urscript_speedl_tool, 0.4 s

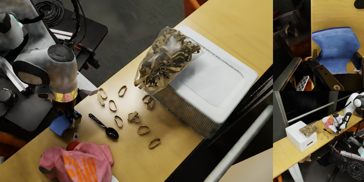R -259 866 310, -16 96 -23, 74 -4 -67, 64. Camera 900, 1 89 45, 100 -1 0

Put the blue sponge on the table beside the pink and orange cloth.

speedl(in_tool([0.000, 0.001, 0.024, 0.00, 0.00, 0.00]), a=5)
rq_move(188)
